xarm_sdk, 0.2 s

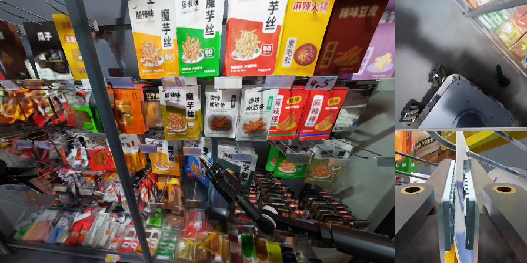R 612 -33 133, 63 65 43, 72 -70 0, 5. L 344 490 197, 29 -1 -96, 60 -78 19, 84. Base. Camera 93 -1 503, 93 0 -38, -1 -100 -1
right.set_servo_cartesian([612.4, -33.4, 133.4, 0.3, -64.6, -134.4])
right.set_gripper_position(46)
left.set_servo_cartesian([343.6, 490.4, 196.8, 168.7, -12.7, 40.3])
left.set_gripper_position(850)
base.move(0.0, 0.0, 0.0)

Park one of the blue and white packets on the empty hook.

right.set_servo_cartesian([612.2, -33.5, 133.7, 0.3, -64.6, -134.4])
right.set_gripper_position(19)
left.set_servo_cartesian([343.5, 490.6, 197.0, 168.6, -12.7, 40.3])
